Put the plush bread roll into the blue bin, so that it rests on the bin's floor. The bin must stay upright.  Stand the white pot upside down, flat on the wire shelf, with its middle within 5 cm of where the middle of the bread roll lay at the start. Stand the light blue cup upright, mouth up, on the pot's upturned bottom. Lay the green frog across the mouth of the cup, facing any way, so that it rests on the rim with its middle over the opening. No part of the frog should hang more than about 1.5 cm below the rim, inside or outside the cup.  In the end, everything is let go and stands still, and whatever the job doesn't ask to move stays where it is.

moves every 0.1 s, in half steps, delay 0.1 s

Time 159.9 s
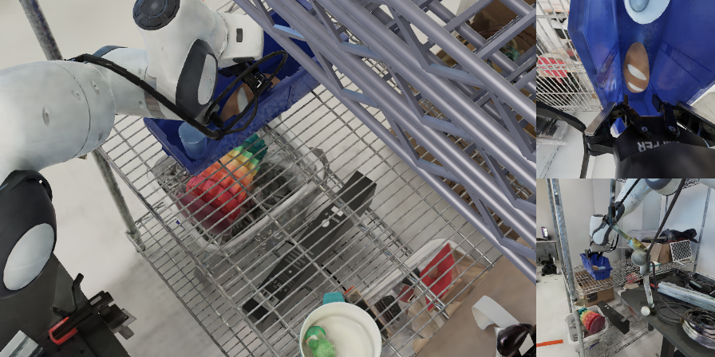C563 R496760432535588531434499575057e424654318

R497378496
R500380466493512507500
R504394440492522515500
R507438414491532525506
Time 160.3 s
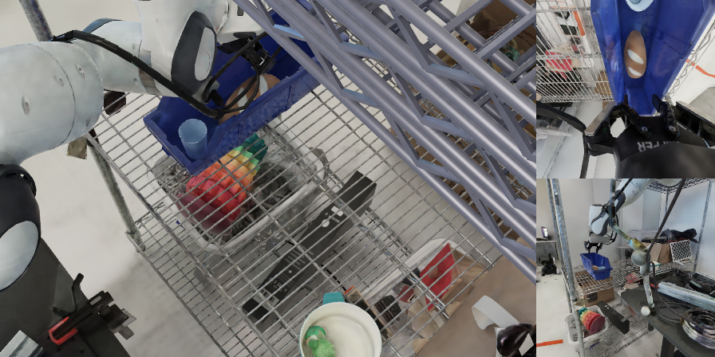C563 R498744431537588530437500577057e423646315

R511474401492540529506
R504500424495530526505
R502512426495532526500
R500516423494536528500
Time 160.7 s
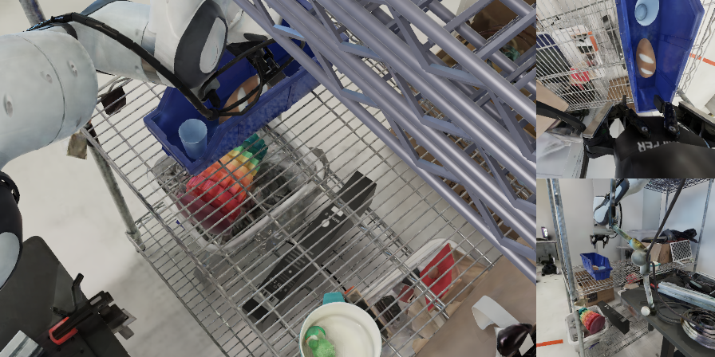C563 R503738419533592521451498587064e424637310

R495512443497528524500
R500506437497532524500
R503504430497536526500
R499504445497530524500
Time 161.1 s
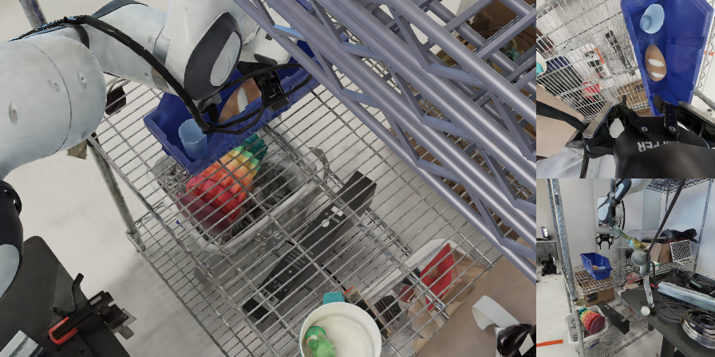C563 R505740408527595513466496594064e425634308

R504502438497532524500
R505504432497536526500
R499504447499530522500
R504504440499532522500
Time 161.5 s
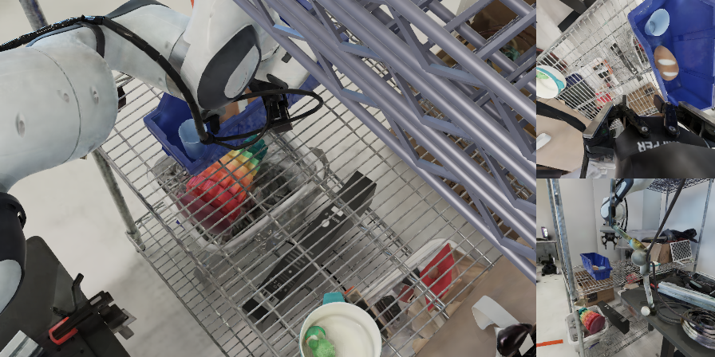C563 R508741398519598507482497598064e427633305

R505506432497536524500
R501504446497530522500
R506504440497532522500
R506506436497536522500
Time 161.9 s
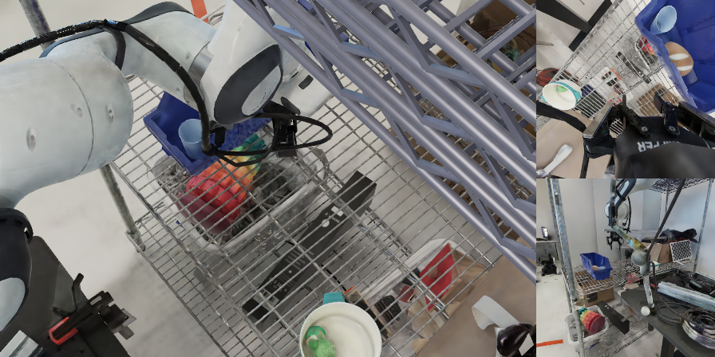C563 R510742388512599502499498600064e430631302

R503506448498532518500
R506508442498534518500
R506510436498538518500
R501508448498532516500
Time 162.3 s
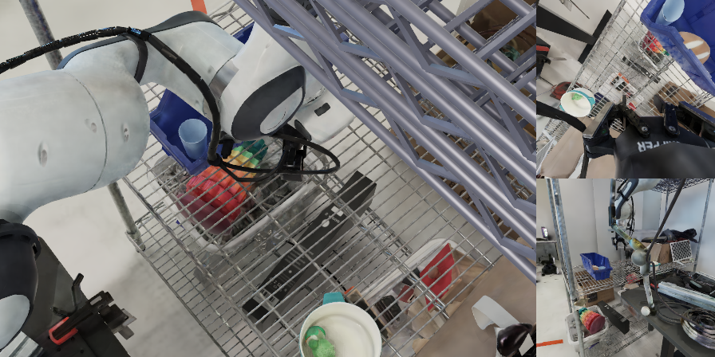C563 R513743377505600497515502599064e432631300

R506510442498534516500
R506512436498538518500
R503512448498534516500
R508514442498536514500
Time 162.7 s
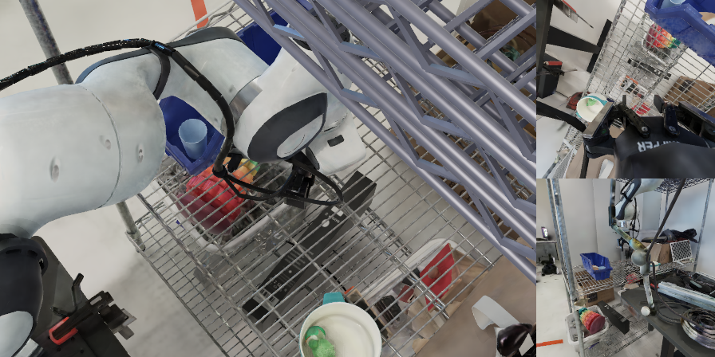C563 R516745368500600494530506595064e434630298

R510516439496538514500
R504516450496534512500
R507518444496536512500
R510520441496540512500
